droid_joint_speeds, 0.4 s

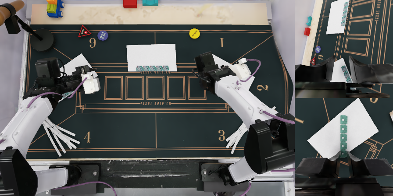R joints 15 115 72 -42 42 83, 376 -289 23, 24 -62 -74, -93 -36 0, 24. L joints 3 99 55 -14 50 78, 388 215 79, 34 -76 -56, -93 -16 -34, 50. Camera 209 17 813, 12 -1 -99, -1 -100 1

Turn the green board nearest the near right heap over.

[0.00, 0.01, 0.02, -0.02, -0.01, 0.00, 0.83, -0.28, -0.02, -0.05, 0.24, 0.12, 0.05, 0.47]
